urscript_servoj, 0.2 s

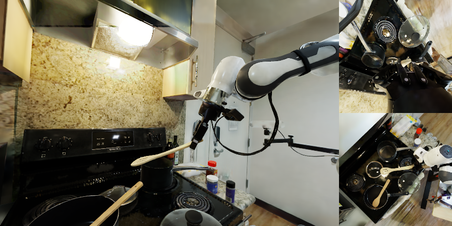R joints 29 -30 -29 -140 -11 135 -8, 499 2 265, 36 11 -93, -31 95 0, 26. Camera 351 498 373, 46 -89 1, -89 -45 5
servoj([0.5109, -0.5309, -0.5058, -2.4465, -0.1901, 2.3525, -0.1426])
rq_move(179)

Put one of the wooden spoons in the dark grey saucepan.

servoj([0.4736, -0.5684, -0.5469, -2.4676, -0.2102, 2.3593, -0.1960])
rq_move(255)
